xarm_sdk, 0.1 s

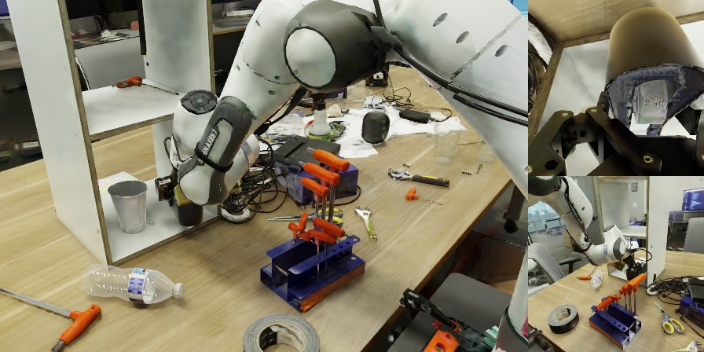R 782 -11 84, 47 -17 -86, 32 95 -1, 60. Camera -33 558 634, 62 -65 -45, -72 -69 0
arm.set_servo_cartesian([781.8, -10.8, 84.2, -179.0, 30.2, 161.8])
arm.set_gripper_position(622)

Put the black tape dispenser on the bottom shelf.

arm.set_servo_cartesian([798.2, -7.9, 60.5, -179.8, 30.9, 162.0])
arm.set_gripper_position(204)
